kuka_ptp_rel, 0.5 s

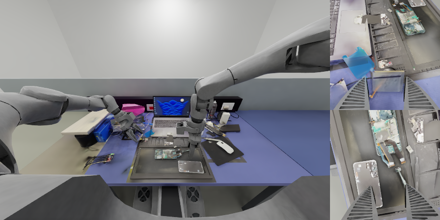R joints 33 -34 -129 -121 89 -59 9, 128 -126 64, 0 0 -100, 99 -14 0, 70. L joints -1 47 120 -51 -46 -24 -71, 279 230 30, -11 -53 -84, -98 20 -1, 81. Base. Camera -236 26 573, 86 0 -51, 0 -100 0

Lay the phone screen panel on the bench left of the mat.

R: PTP_REL {A1 -0.02, A2 0.76, A3 -0.38, A4 1.04, A5 -0.52, A6 0.86, A7 0.96}
R: GRIP(69.9)
L: PTP_REL {A1 -1.66, A2 -1.49, A3 5.54, A4 0.62, A5 -2.94, A6 -1.10, A7 1.61}
L: GRIP(56.8)
